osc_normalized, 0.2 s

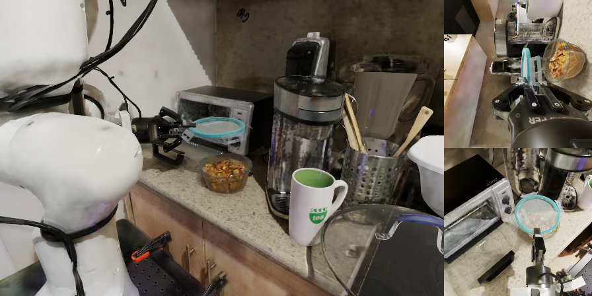R 379 157 173, 75 -66 -2, -1 3 -100, 19. Camera -73 -379 410, 68 62 -39, 67 -74 -1

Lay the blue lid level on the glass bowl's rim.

[-0.027, -0.027, -0.039, 0.001, 0.006, -0.019, 1.00]
